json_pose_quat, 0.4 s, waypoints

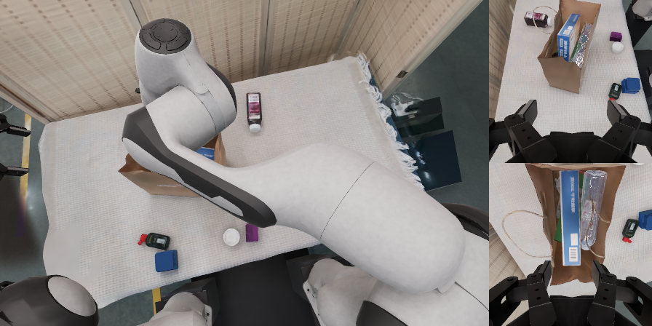R 471 142 396, 7 26 -96, -97 26 0, 50. L 462 444 441, 0 -57 -82, -100 0 0, 85. Camera 153 12 1008, 30 -7 -95, -21 -98 0
{"right": {"position": [0.471, 0.142, 0.396], "rotation": [0.105, -0.603, 0.786, 0.082], "gripper": 0.050}, "left": {"position": [0.462, 0.444, 0.441], "rotation": [0.213, 0.675, -0.674, 0.211], "gripper": 0.085}}

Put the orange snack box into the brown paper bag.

{"right": {"position": [0.470, 0.141, 0.395], "rotation": [0.105, -0.604, 0.786, 0.078]}, "left": {"position": [0.462, 0.444, 0.442], "rotation": [0.213, 0.675, -0.674, 0.212]}}
